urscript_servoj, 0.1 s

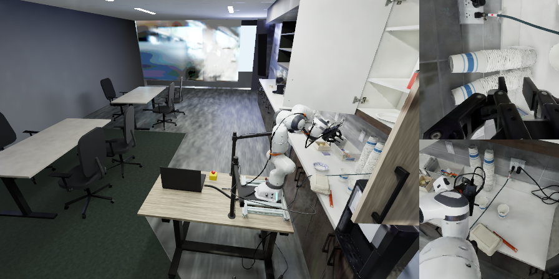R joints 30 -12 7 -132 -78 147 8, 534 316 429, 86 -4 -51, -51 1 -86, 25. Camera -340 -1300 1191, -13 88 -46, 99 15 0
servoj([0.5319, -0.2164, 0.1212, -2.3071, -1.3590, 2.5574, 0.1438])
rq_move(181)

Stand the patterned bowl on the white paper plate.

servoj([0.5262, -0.1731, 0.1289, -2.3231, -1.4544, 2.5900, 0.2455])
rq_move(180)
